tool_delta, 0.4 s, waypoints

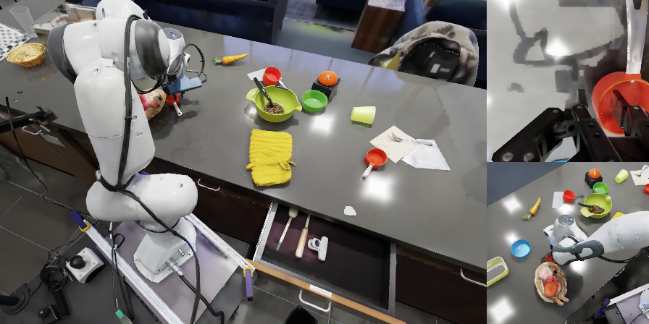R -311 762 881, -18 97 18, -88 -8 -47, 31. Camera 796, 0 83 55, 100 0 0

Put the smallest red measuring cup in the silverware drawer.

R493498506500499499501
